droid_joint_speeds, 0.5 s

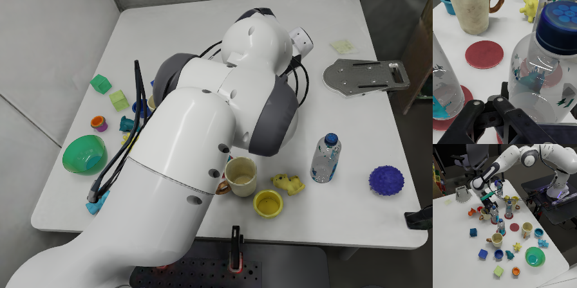R joints -26 70 11 -64 31 92 41, 618 -23 122, -27 79 -55, 95 32 0, 64. Camera 16 -196 856, 53 18 -83, 8 -98 -17

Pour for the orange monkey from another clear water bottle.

[0.00, 0.00, 0.00, 0.00, 0.01, 0.00, -0.01, 0.00]
